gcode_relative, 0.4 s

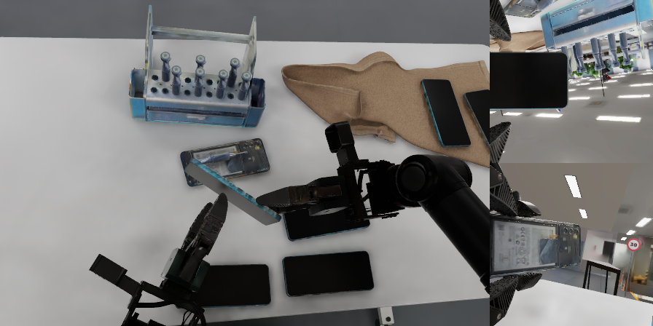R 393 71 142, -13 99 7, 15 9 -98, 74. L 417 112 152, 89 -45 11, -18 -10 98, 94. Camera 152 207 889, 38 -16 -91, -6 -99 15

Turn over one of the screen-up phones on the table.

T1 G91 G1 X16.9 Y-14.6 Z-6.4 A-5.1 B-9.5 C2.0 S55.1
T2 G91 G1 X-14.3 Y21.7 Z2.7 A10.8 B0.8 C1.1 S94.0
